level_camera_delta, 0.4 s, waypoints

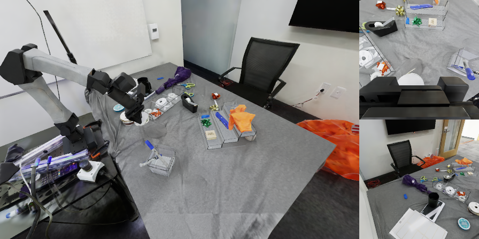R -234 474 529, 54 84 10, 18 0 -98, 33. Camera 610, -4 67 74, 100 6 0

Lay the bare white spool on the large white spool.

R334510530498465506496
